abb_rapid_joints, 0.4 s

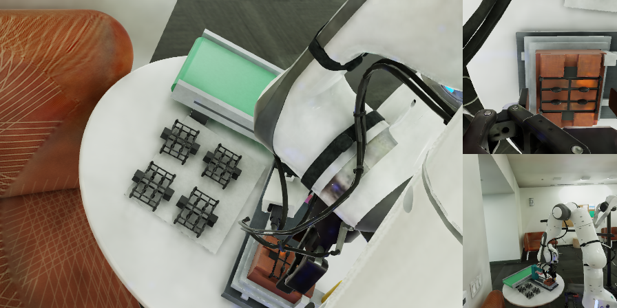R joints -9 16 -31 -152 25 165 65, 294 -292 65, 0 0 -100, 79 -62 0, 84. Camera 0 197 702, 52 -50 -69, -30 -86 40
MoveAbsJ [-8.9,15.9,-30.6,-151.9,24.9,164.6,64.6], vmax, fine, tool0;
g_MoveTo 84.3;

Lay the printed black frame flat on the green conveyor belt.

MoveAbsJ [-9.8,17.1,-29.4,-151.3,25.9,165.0,63.7], vmax, fine, tool0;
g_MoveTo 84.2;
